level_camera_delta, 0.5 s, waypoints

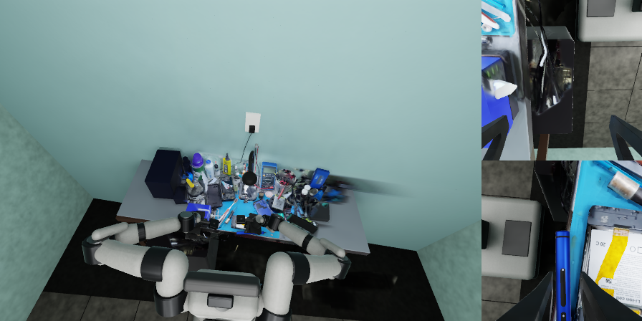R 58 1153 457, -50 87 -2, -2 1 100, 24. L -184 1065 417, 0 100 -1, -9 -1 -100, 89. Camera 1203, 2 78 63, 100 -3 0

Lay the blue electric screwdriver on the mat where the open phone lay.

R499535496501499500499
